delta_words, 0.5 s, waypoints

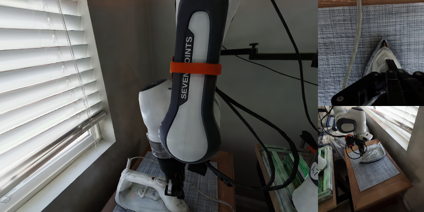R 37 427 322, 16 98 -6, -35 0 -94, 0. Camera 516, -3 39 92, 100 6 0

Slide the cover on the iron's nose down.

R right 2 down 10 open 1
